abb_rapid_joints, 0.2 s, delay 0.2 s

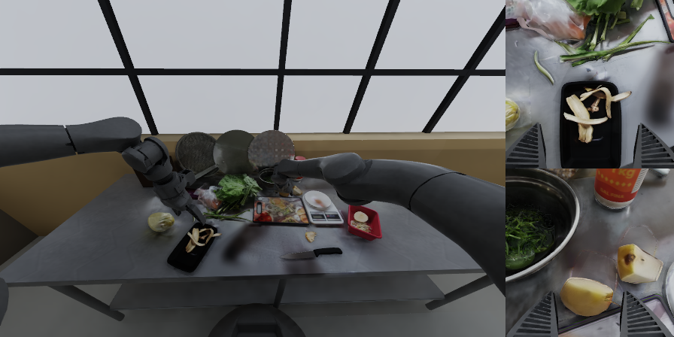R joints 30 -4 -132 -35 157 -15 -42, 754 -189 26, 49 -26 -83, -34 -94 9, 86. L joints -60 75 118 -114 -134 64 43, 448 286 168, 15 -6 -99, -35 -94 0, 119. Base. Camera 53 24 672, 84 0 -54, 0 -100 0
T_ROB_R: MoveAbsJ [30.4,-4.2,-131.5,-34.9,156.8,-14.8,-42.3], vmax, fine, tool0;
T_ROB_R: g_MoveTo 86.3;
T_ROB_L: MoveAbsJ [-59.9,74.9,117.9,-114.4,-134.5,63.7,43.1], vmax, fine, tool0;
T_ROB_L: g_MoveTo 118.8;
Set_base [0.0,0.0,0.0];

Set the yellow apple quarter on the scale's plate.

T_ROB_R: MoveAbsJ [30.4,-4.1,-131.5,-35.1,156.8,-14.8,-42.4], vmax, fine, tool0;
T_ROB_R: g_MoveTo 70.8;
